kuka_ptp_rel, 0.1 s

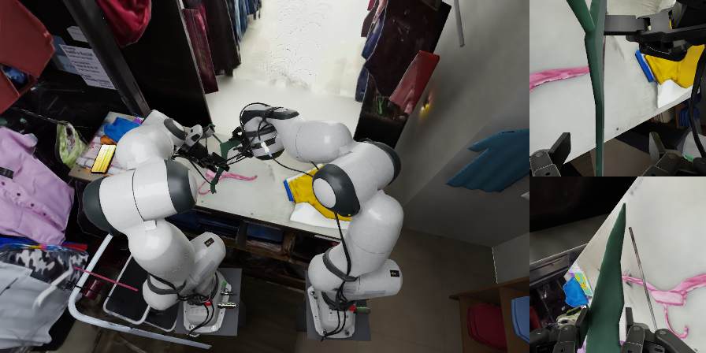R joints -1 18 38 -122 89 164 -6, 551 166 195, 32 70 -64, -59 -38 -71, 41. L joints 45 1 -31 -136 -38 111 57, 428 204 179, -12 -64 -76, -30 -70 65, 85. Camera -171 -3 1184, 50 3 -87, 3 -100 -1

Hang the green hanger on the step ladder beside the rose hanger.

R: GRIP(1.8)
L: PTP_REL {A1 -0.14, A2 -0.03, A3 0.11, A4 -0.01, A5 -0.03, A6 -0.02, A7 -0.02}
L: GRIP(83.7)
